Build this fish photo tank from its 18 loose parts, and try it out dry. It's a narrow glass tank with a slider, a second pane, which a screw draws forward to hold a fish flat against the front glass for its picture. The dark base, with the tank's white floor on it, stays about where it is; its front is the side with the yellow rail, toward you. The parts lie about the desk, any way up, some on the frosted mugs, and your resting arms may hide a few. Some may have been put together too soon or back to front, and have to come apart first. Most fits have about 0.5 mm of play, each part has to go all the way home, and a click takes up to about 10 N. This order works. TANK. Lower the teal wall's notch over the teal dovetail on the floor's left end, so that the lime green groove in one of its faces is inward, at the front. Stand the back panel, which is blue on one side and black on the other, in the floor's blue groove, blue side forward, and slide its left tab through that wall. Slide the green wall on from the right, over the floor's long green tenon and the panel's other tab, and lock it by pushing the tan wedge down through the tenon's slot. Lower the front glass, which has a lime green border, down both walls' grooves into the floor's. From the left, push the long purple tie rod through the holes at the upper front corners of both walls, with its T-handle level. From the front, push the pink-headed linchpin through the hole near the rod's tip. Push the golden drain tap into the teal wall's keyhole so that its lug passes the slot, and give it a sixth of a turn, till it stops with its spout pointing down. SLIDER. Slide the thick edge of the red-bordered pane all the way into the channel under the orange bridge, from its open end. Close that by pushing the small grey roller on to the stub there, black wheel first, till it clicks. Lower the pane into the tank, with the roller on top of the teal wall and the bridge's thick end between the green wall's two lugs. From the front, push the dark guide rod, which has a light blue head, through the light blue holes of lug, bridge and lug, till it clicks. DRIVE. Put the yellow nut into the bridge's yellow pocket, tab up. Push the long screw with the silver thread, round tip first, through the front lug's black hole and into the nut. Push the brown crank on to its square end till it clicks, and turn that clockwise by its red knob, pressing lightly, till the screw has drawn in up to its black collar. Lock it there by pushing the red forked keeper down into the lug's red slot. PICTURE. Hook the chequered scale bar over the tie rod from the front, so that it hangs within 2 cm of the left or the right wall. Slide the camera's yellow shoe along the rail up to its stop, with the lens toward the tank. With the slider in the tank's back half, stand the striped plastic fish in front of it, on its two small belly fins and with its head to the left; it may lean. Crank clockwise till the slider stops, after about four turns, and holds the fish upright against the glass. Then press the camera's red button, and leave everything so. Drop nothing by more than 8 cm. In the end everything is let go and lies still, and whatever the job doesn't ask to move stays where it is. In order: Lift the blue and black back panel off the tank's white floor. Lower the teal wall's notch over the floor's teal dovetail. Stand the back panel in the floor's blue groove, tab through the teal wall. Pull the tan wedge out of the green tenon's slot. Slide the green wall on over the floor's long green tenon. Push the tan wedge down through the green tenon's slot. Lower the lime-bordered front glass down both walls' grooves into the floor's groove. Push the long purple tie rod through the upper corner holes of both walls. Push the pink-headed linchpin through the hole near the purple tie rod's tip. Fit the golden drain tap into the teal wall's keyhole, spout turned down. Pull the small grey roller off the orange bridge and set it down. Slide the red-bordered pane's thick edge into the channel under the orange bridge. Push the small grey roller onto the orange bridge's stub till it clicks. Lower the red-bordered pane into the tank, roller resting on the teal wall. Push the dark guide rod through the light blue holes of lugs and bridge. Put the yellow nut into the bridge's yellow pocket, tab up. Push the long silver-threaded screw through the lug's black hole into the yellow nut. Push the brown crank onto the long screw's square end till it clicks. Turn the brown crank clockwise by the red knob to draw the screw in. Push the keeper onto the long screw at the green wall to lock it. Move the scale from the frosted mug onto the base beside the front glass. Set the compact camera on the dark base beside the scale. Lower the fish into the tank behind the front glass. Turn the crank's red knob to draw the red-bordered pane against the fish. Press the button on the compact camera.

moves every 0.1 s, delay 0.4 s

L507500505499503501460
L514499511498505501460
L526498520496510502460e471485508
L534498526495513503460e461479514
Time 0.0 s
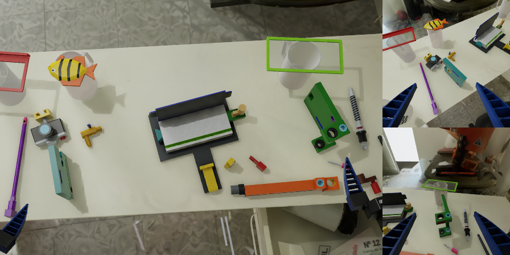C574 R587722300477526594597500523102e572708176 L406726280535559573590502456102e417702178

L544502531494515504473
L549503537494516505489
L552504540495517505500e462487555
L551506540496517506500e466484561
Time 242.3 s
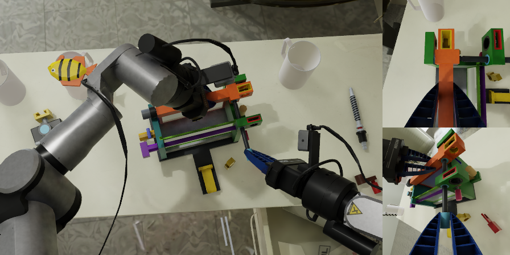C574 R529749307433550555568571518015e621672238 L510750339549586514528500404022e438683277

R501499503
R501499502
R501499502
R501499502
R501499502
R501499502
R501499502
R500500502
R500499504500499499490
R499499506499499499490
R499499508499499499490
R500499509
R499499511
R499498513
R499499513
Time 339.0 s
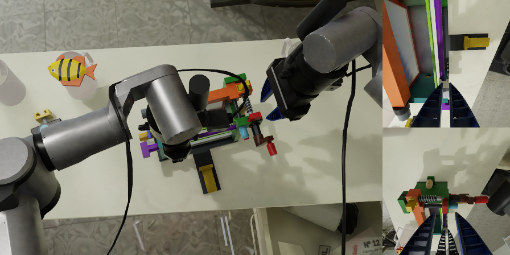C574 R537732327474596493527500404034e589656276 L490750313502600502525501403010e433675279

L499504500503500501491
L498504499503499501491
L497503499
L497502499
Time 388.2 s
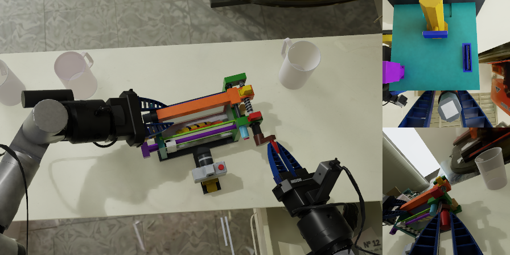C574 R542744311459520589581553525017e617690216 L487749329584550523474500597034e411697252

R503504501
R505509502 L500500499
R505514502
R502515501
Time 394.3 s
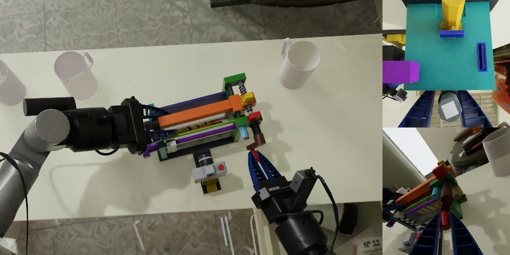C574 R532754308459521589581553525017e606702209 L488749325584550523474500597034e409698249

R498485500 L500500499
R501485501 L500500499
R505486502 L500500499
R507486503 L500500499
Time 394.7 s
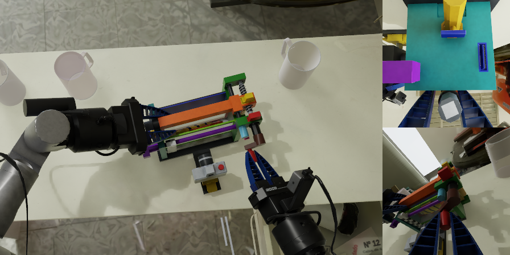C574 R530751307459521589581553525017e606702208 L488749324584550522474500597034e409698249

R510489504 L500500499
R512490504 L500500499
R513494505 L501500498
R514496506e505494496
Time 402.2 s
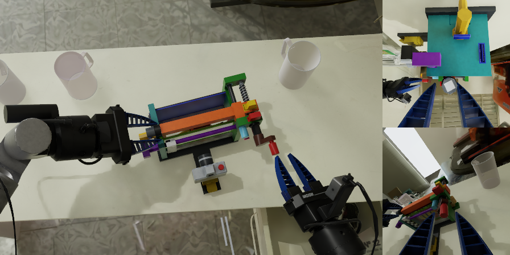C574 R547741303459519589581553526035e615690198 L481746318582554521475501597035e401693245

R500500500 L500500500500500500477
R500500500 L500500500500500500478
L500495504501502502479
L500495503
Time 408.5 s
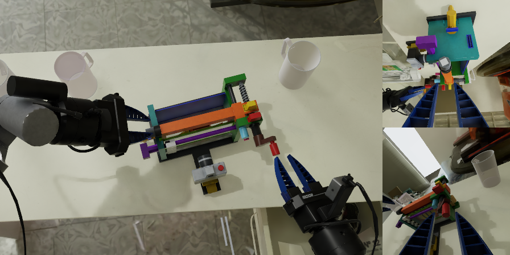C574 R546741302458520589580554526035e615690198 L477737318568572516480497598027e397680251

L550510480491501515500
L549510480492501515500
L544509481494501513500e548507530
L538508483495501512500e547507523
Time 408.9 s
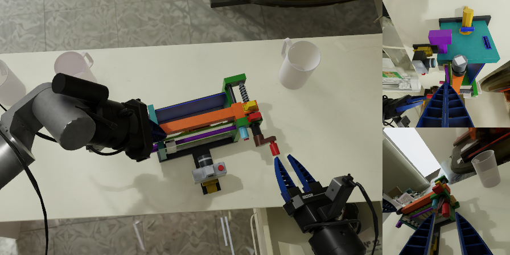C574 R546741302458520589580554526035e615690198 L487741313554584508478504597000e404678260

L530507486496500509500
L526505488498500507500
L517504491499500506500
L514502493499501503500
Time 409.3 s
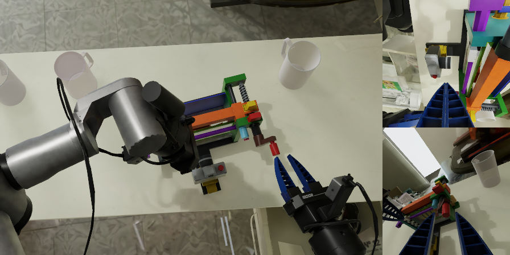C574 R546741302458520589580554526035e615690198 L503745305534594499475510596000e422679273

L508502497
L505501498
L504501498
L504500498
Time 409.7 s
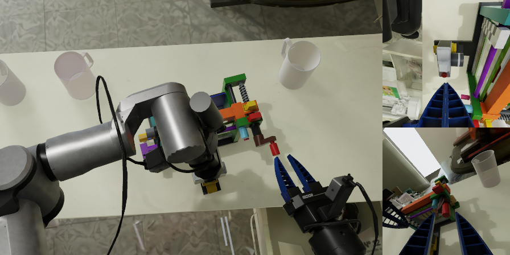C574 R546741302458520589580554526035e615690198 L511747301524597497473510596000e433680277

L504500498
L504501498
L502501498
hold
hold
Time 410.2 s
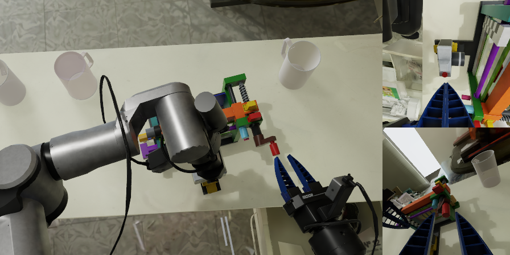C574 R546741302458520589580554526035e615690198 L511747301524597497473510596000e434680278

hold
L504508499
L507516498
L507519497
L506518498
L503513499
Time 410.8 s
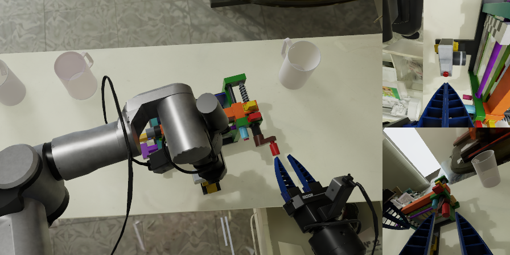C574 R546741302458520589580554526035e615690198 L512748301524597497473510596000e435680278

L501508499
L500506501
L500506500
L499506500
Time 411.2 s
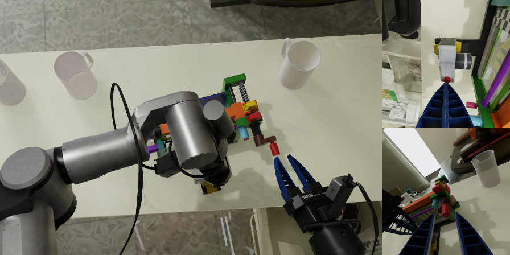C574 R546741302458520589580554526035e615690198 L515755300524597496473510596000e438683277

L500505500
L499506500
L498507500
L498505500
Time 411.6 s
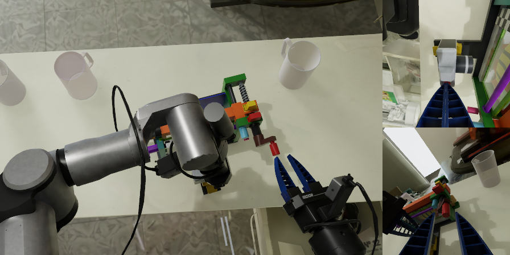C574 R546741302458520589580554526035e615690198 L515757300524597496473510596000e438684276

L498504500
L498504500
L498503500
L498503500
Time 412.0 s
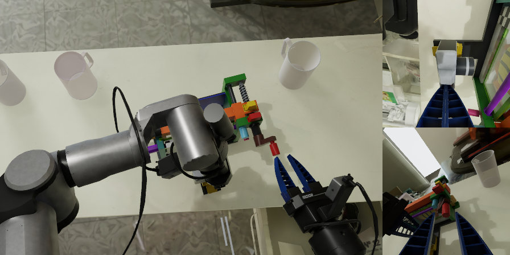C574 R546741302458520589580554526035e615690198 L516758300524597496474510596000e439685276

L498504500
L498504500
L498503500
L498503500
L498504500
L498504500
L498503500
L498503500
L498505500
L498506500
L498506500
L498506500
L498506500
L498506500
L498506500
L498506500
L498506500
L498506500
L498506500
L498506500
L498506500
L498506500
L498506500
L498506500
R502499496501500500514 L498500500
R504498493501500500514 L498494499
R504500491499500500508 L498489500
R502500493 L498489501
R503499494 L495488503500499501540
R504498493 L494486503500499501540
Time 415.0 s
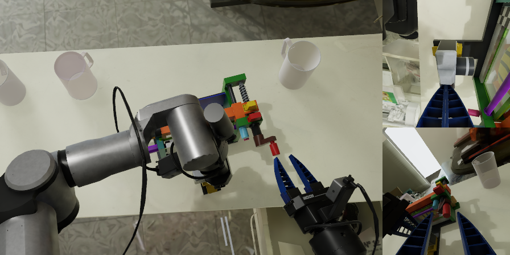C574 R547741302458519589580553526045e615689197 L516758300524597496474510596000e439685276

R504499491 L495485504500499500539
R503499492 L495487504500499500519
R502499493 L494487504500499500506
R502499494 L493488504
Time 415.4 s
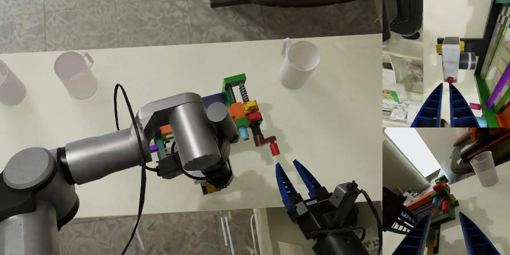C574 R548741299459519589580553526049e616687196 L516754299523597495474511596011e439684277

R502500494 L493489504
R502499495 L494489504
R502499495 L494490504
R502499496 L494491504
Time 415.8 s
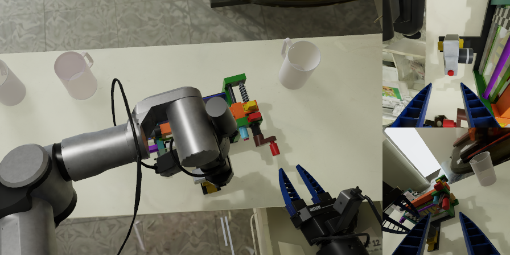C574 R549740296459519589581553526049e618685195 L515749299524597495474511596049e438681278

R501500497 L495493503
L495493503
L495494503
L495494503
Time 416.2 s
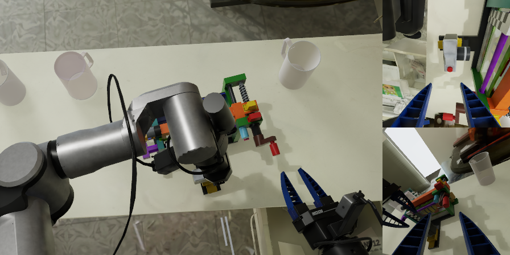C574 R550739294459519589581553526049e618683195 L514745299524597495474511596049e437679278

L495494503
L495494503
L495495503
L495495503e498502499
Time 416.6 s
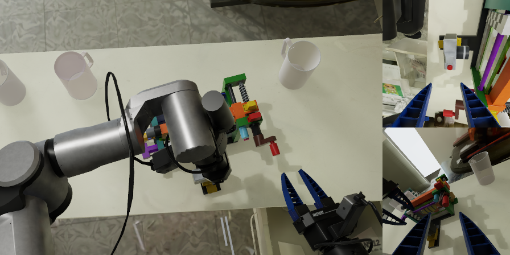C574 R550739294458520589581553526049e619683194 L514743299524597495474511596049e436678279

L495495503e498502499
L497496502
L498496501
L498495502
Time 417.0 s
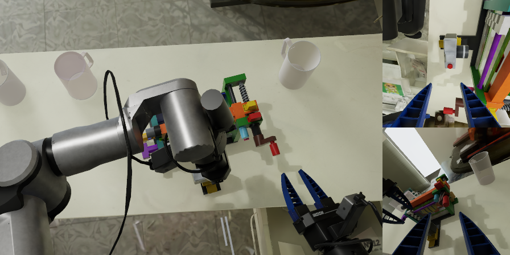C574 R550739294458520589580553526049e619682194 L513741299523597495474511596049e436677279

L497495502
L497495502
L496495502
L495495503
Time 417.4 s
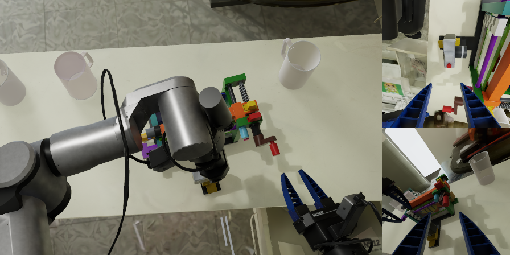C574 R550739294458520589580554526049e619682194 L513740300523597495474511596049e436678279

L495497503
L496498503
L496499503
L496499503
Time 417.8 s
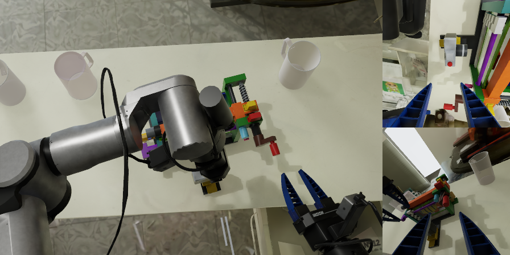C574 R550739294458520589580554526049e619682194 L513738299524597495474511596049e436677279

L497499502
hold
hold
hold
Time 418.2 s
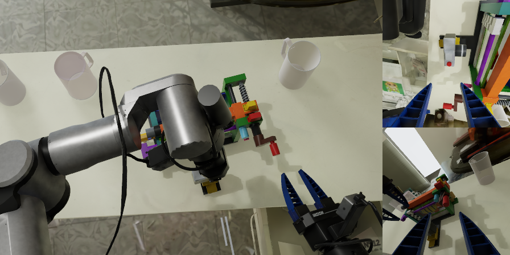C574 R550739294458520589580554526049e619682194 L512738300524597495474511596049e435677279

hold
hold
hold
hold
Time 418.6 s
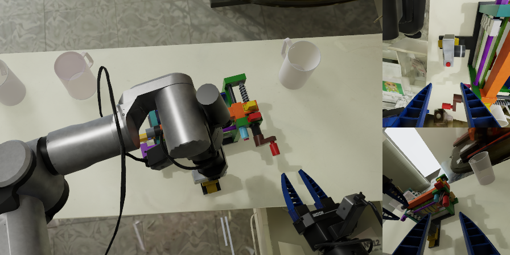C574 R550739294458520589580554526049e619682194 L512737300523597495473511596049e435677279

hold
hold
hold
hold
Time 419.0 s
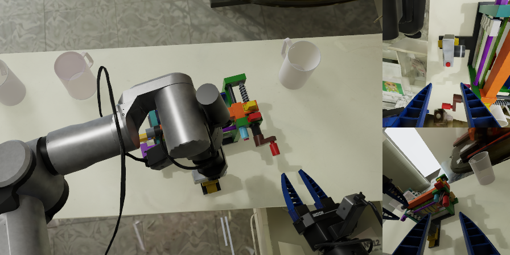C574 R550739294458520589580554526049e619682194 L512737300523597495473511596049e435677279

hold
hold
hold
hold
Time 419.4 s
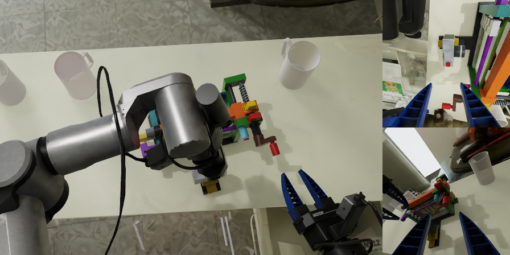C574 R550739294458520589580554526049e619682194 L512737300523597495473511596049e435677279

done
